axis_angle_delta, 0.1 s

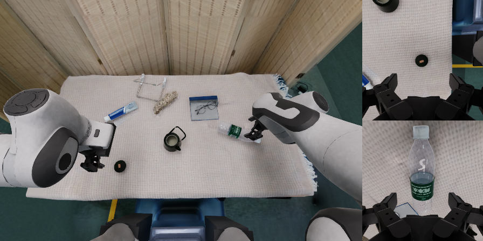R 501 -333 125, 11 30 -95, -93 36 1, 85. L 323 255 289, -5 1 -100, -100 2 5, 85. Camera 196 -23 861, 41 2 -91, 3 -100 -1

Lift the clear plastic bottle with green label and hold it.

right position: 0.2 0.3 -1.3; rotation: -0.65 -0.23 -0.72 0.3; gripper: 8.5
